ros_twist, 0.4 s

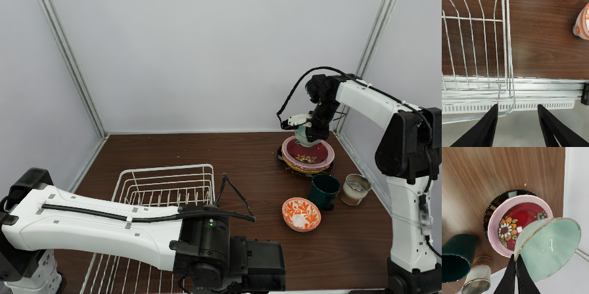R 474 -316 161, 28 -2 -96, 92 -28 27, 3. L 24 5 147, 29 -10 -95, 6 -99 12, 58. Camera -170 11 657, 77 0 -63, -1 -100 -1

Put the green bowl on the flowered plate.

right_twist: {linear: {x: 0.001, y: -0.001, z: 0.001}, angular: {x: 0.01, y: 0.00, z: 0.00}}
right_gripper: {position: 0.000}
left_twist: {linear: {x: -0.002, y: -0.001, z: 0.000}, angular: {x: -0.01, y: 0.00, z: -0.01}}
left_gripper: {position: 0.057}
